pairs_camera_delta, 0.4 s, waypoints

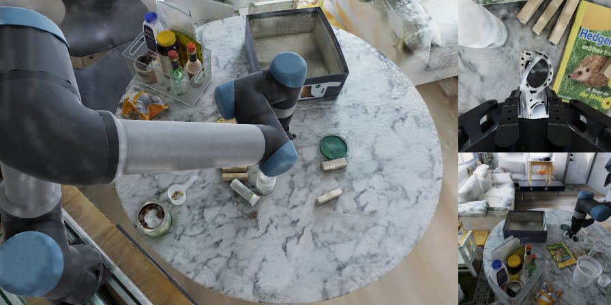R 120 -42 909, -1 46 89, -67 -66 33, 27. Camera 885, 0 -45 -89

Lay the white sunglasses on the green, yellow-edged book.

position x=-102 y=-23 z=+16 rotation rx=+0.3 ry=+5.9 rz=+10.3 grip=-26
